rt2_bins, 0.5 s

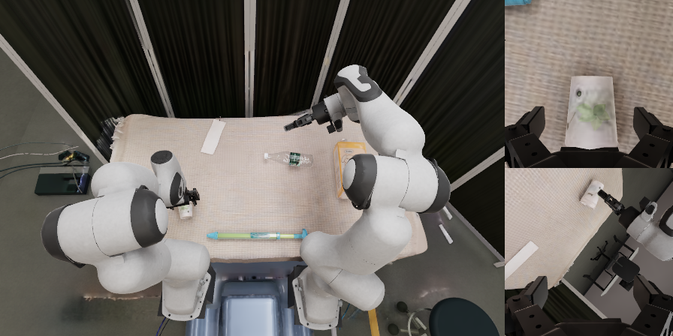R 506 -106 319, -22 87 -44, -63 22 75, 80. L 264 295 77, -11 -4 -99, -25 97 -1, 82. Camera -163 -2 1200, 48 2 -87, 6 -100 1

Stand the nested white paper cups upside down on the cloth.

0 127 128 128 127 128 127 16 124 127 107 129 125 128 9
